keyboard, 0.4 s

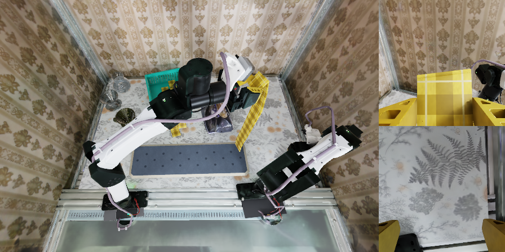R 462 722 270, 4 97 22, 99 -2 -11, 75. L 169 367 339, 95 6 30, 30 -3 -95, 44. Camera 852, -2 87 50, 100 3 0

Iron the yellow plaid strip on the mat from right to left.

R> x1 L> d43 f16 s5 e5 x44
